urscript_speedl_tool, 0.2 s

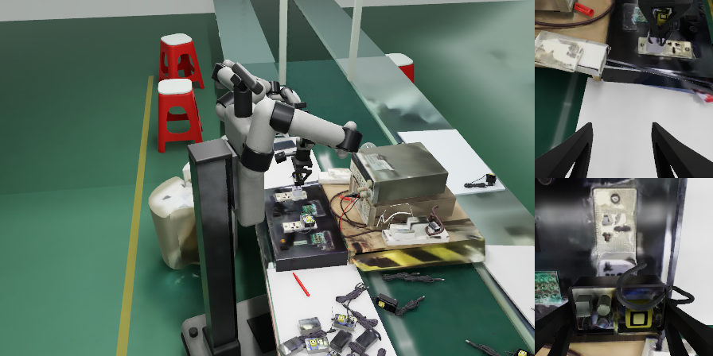R 128 1124 1651, -10 100 -1, -12 0 99, 69. L 142 1052 1880, 18 62 -77, -97 0 -23, 46. Base. Camera 1277, 0 56 83, 100 0 0

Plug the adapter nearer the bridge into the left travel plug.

speedl(in_tool([-0.001, 0.001, 0.024, 0.00, 0.00, 0.00]), a=5) # right
rq_move(177) # right
speedl(in_tool([0.000, 0.000, 0.000, 0.00, 0.00, 0.00]), a=5) # left
rq_move(126) # left
set_base([0.000, 0.000, 0.00])
